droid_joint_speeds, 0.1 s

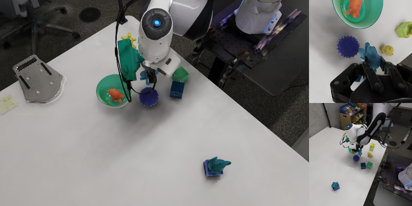R joints -42 33 34 -124 -50 134 -115, 507 -119 165, -13 -26 -96, -56 -78 29, 32. Camera 805 234 826, -30 -33 -90, -73 69 -1

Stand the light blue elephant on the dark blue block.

[0.12, -0.14, 0.04, -0.33, -0.13, 0.09, 0.38, 1.00]
